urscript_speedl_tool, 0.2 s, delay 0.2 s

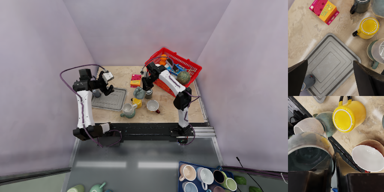R -2 753 458, -62 78 -12, 68 61 41, 8. L -250 653 444, 57 60 56, 56 21 -80, 86. Camera 969, 0 88 48, 100 0 0

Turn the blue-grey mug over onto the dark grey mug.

speedl(in_tool([0.017, 0.011, -0.014, -0.18, 0.11, -0.18]), a=5) # right
rq_move(255) # right
speedl(in_tool([-0.074, -0.061, 0.016, -0.09, -0.28, 0.11]), a=5) # left
rq_move(1) # left
